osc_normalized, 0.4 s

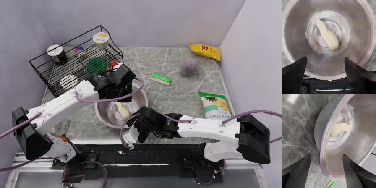R 163 13 116, 24 63 -74, 58 52 63, 65. L 251 93 206, 54 -2 -84, -5 -100 -1, 74. Camera -123 8 861, 51 -2 -86, -1 -100 2

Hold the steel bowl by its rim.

[0.003, -0.007, -0.055, -0.021, 0.008, -0.005, -0.48, -0.001, -0.002, -0.001, 0.000, 0.000, 0.000, -0.71]
